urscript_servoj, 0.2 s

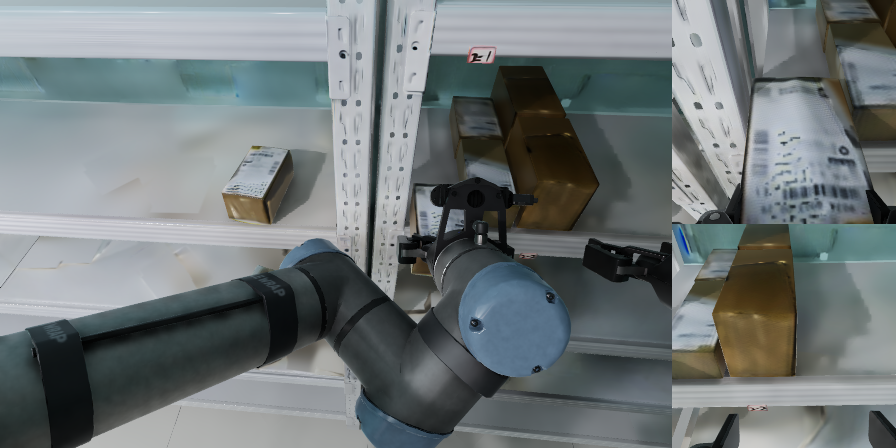R joints -73 -56 -140 -20 77 9, 448 -368 104, 82 1 -57, 2 -100 0, 87. L joints -135 -100 -107 -23 124 -34, 470 -139 61, 77 3 -64, 3 -100 0, 76. Camera 76 -43 530, 66 10 -75, 13 -99 -3
servoj([-1.2807, -0.9757, -2.4413, -0.3571, 1.3478, 0.1505]) # right
rq_move(1) # right
servoj([-2.3498, -1.7532, -1.8706, -0.3982, 2.1673, -0.5969]) # left
rq_move(34) # left

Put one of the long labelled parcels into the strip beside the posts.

rq_move(0) # right
servoj([-2.3230, -1.7817, -1.8484, -0.3758, 2.1499, -0.5718]) # left
rq_move(150) # left
